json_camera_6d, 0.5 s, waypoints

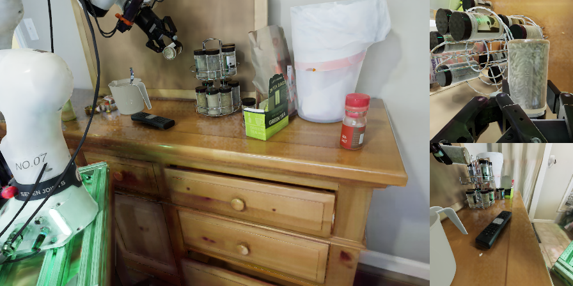R -148 -342 965, 68 73 8, -65 55 53, 44. Camera 354, -10 -89 -45
{"arm": {"position": [-0.148, -0.342, 0.965], "rotation": [-0.343, 0.413, -0.844, -0.647, 0.548, 0.531], "gripper": 0.044}}

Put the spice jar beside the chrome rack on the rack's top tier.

{"arm": {"position": [-0.120, -0.368, 0.949], "rotation": [-0.562, 0.747, -0.354, -0.144, 0.333, 0.932], "gripper": 0.004}}
